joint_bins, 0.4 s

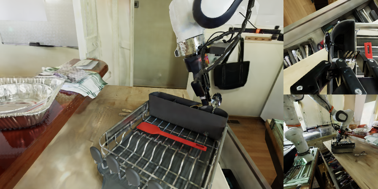R joints 17 2 -14 -132 6 110 8, 395 46 193, -43 7 -90, 15 99 1, 25. Camera 408 603 456, 35 -83 -44, -91 -40 4

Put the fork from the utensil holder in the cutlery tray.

129 95 135 129 122 103 141 1
